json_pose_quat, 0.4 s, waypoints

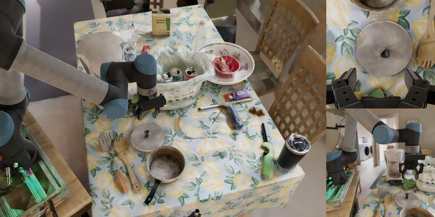R 503 -206 177, -1 1 -100, -96 29 1, 65. Camera 69 -816 1141, 41 48 -78, 77 -64 0
{"arm": {"position": [0.503, -0.206, 0.177], "rotation": [0.003, 0.595, -0.804, -0.006], "gripper": 0.065}}

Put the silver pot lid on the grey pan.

{"arm": {"position": [0.493, -0.204, 0.043], "rotation": [0.003, 0.595, -0.804, -0.004]}}
